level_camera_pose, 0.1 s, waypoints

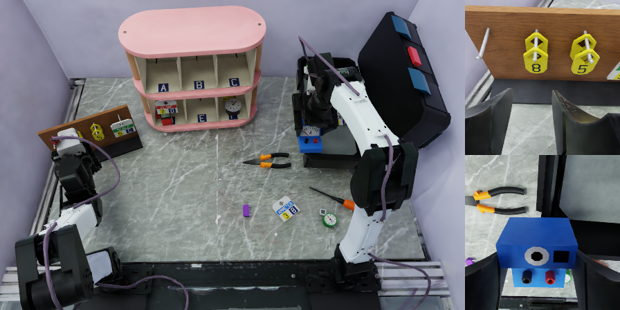R 239 797 572, -2 95 31, 100 0 4, 62. L -421 828 507, -41 19 89, 91 0 42, 39. Camera 961, 2 85 52, 100 -2 0
R560699393498595531600500504062 L395707377459519589591500542039

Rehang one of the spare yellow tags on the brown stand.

R551696387498594534600500506022 L395707377458519589590501543040
